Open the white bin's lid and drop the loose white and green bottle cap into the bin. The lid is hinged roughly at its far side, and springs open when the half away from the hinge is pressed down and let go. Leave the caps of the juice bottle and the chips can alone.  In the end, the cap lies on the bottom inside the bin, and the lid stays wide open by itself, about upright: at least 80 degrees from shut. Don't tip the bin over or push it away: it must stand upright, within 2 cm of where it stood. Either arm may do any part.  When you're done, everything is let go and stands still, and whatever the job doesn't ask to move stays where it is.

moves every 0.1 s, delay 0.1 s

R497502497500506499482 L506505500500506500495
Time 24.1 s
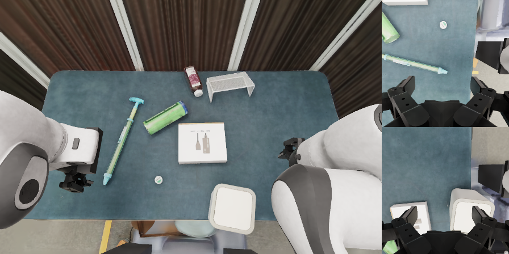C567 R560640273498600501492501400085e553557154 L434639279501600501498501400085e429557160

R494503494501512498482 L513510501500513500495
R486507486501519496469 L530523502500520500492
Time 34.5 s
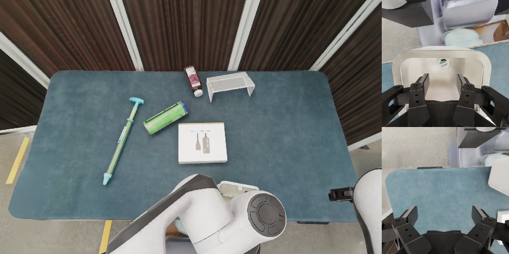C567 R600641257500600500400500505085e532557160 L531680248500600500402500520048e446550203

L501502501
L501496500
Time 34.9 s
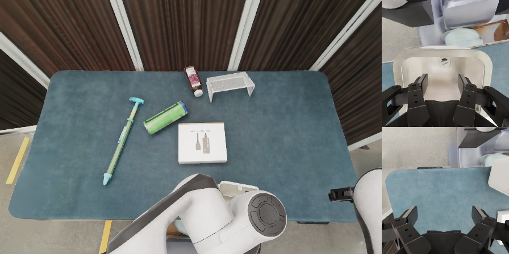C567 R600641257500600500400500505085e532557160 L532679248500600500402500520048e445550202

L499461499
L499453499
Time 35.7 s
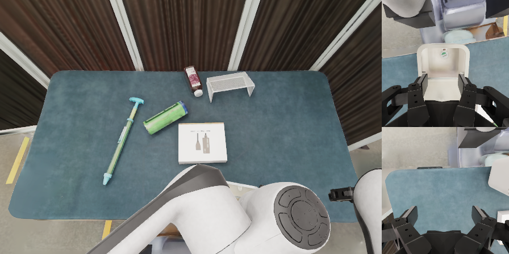C567 R600641257500600500400500505085e532557160 L532649248500600501402500520048e434548190

hold
hold
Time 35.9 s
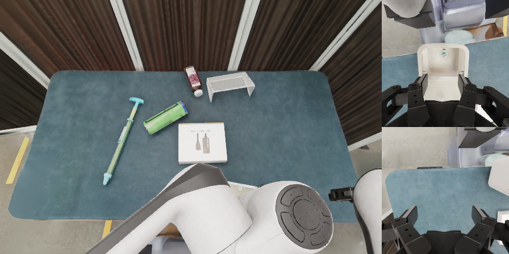C567 R600641257500600500400500505085e532557160 L532649248500600501402500520048e434548190

hold
hold
hold
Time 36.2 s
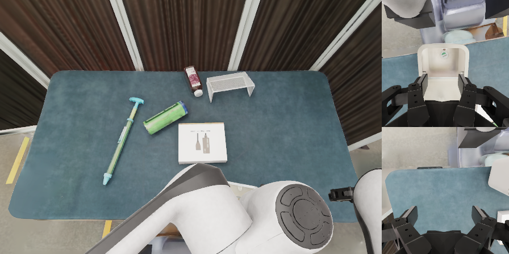C567 R600641257500600500400500505085e532557160 L532649248500600500402500520048e434548190

hold
hold
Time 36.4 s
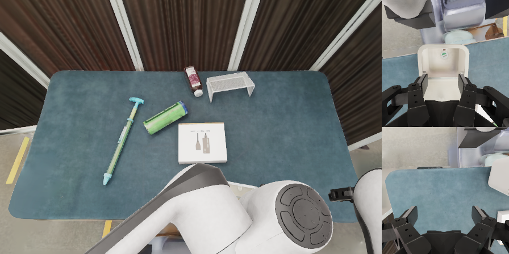C567 R600641257500600500400500505085e532557160 L532649248500600500402500520048e434548190

hold
hold
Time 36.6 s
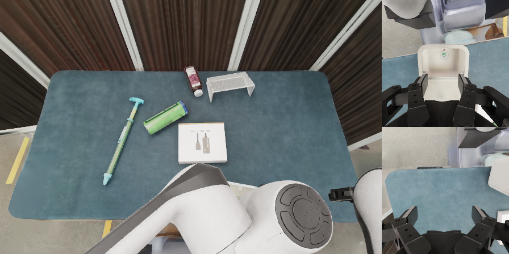C567 R600641257500600500400500505085e532557160 L532649248500600500402500520048e434548190

hold
hold
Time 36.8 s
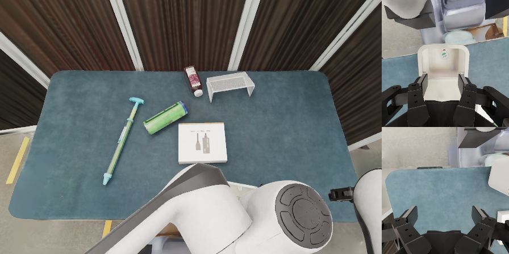C567 R600641257500600500400500505085e532557160 L532649248500600500402500520048e434548190

hold
hold
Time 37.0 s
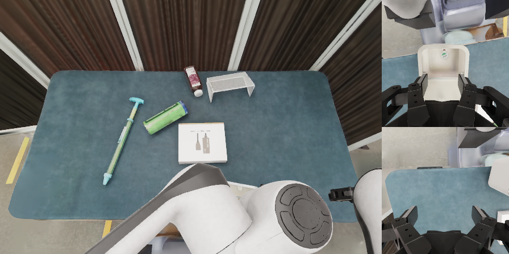C567 R600641257500600500400500505085e532557160 L532649248500600500402500520048e434548190

hold
hold
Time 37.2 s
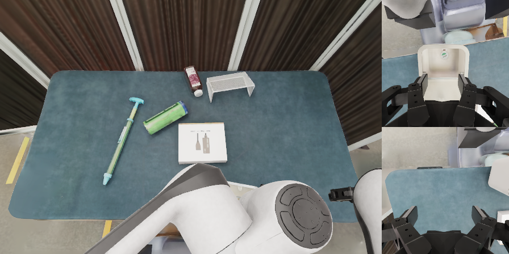C567 R600641257500600500400500505085e532557160 L532649248500600500402500520048e434548190

hold
hold
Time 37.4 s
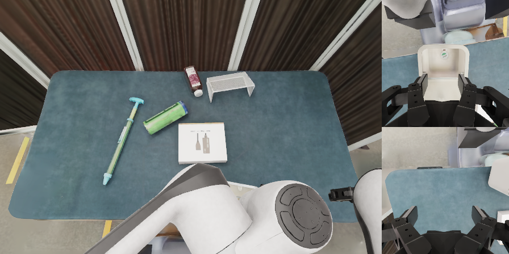C567 R600641257500600500400500505085e532557160 L532649248500600500402500520048e434548190

done
